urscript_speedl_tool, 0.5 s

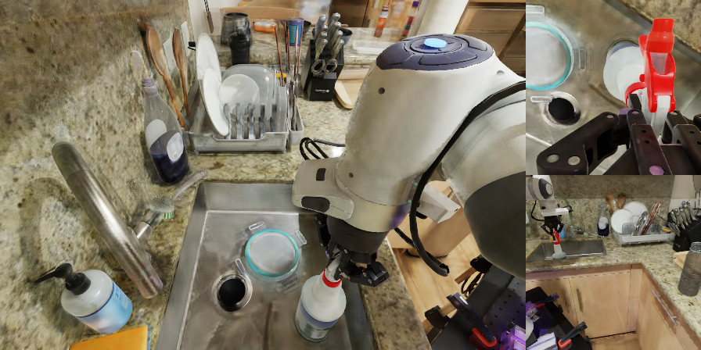R 127 403 198, 1 100 0, 48 0 -88, 16. Camera 673, 1 69 72, 100 -1 0

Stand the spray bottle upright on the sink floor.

speedl(in_tool([0.000, 0.000, 0.000, 0.00, 0.00, 0.00]), a=5)
rq_move(255)
